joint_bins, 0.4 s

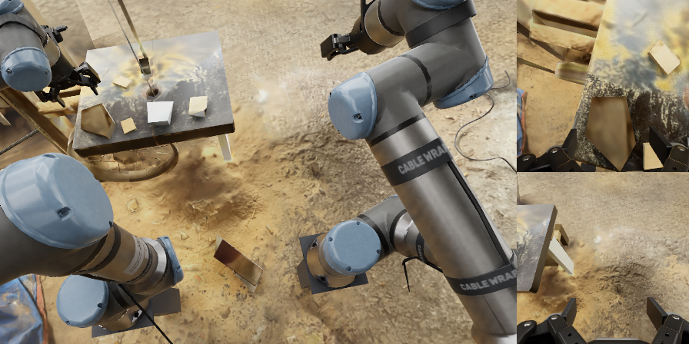R joints -72 -54 -112 -76 83 16, 380 -350 924, 47 1 -88, 0 -100 -1, 87. L joints -73 -92 -104 -71 90 2, 522 321 737, 5 2 -100, 26 -96 0, 87. Camera -88 -70 1455, 39 -7 -92, -18 -98 0

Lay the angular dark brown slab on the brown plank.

128 128 128 128 128 128 254 128 118 112 154 128 128 255
